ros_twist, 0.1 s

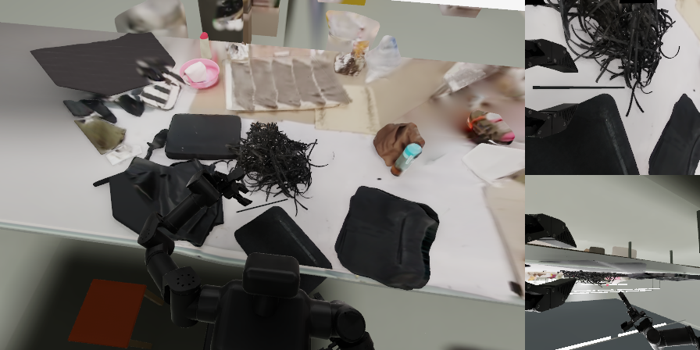R 144 -230 9, 86 50 -12, 9 8 99, 55. L 540 126 136, 22 -52 -82, -92 -39 0, 55. Camera -130 16 1361, 55 4 -83, 11 -99 3

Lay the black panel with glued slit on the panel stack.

right_twist: {linear: {x: 0.127, y: 0.073, z: -0.023}, angular: {x: 0.00, y: 0.00, z: 0.00}}
right_gripper: {position: 0.054}
left_twist: {linear: {x: 0.000, y: 0.000, z: 0.000}, angular: {x: 0.00, y: 0.00, z: 0.00}}
left_gripper: {position: 0.054}
